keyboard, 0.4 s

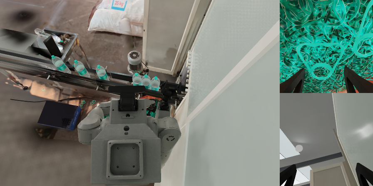R 222 783 485, 16 -94 30, 99 16 -4, 89. L 127 1450 554, 0 100 4, -94 -1 33, 58. Camera 1488, 1 89 47, 100 -1 0

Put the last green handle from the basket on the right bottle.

L> d1 r9 s1
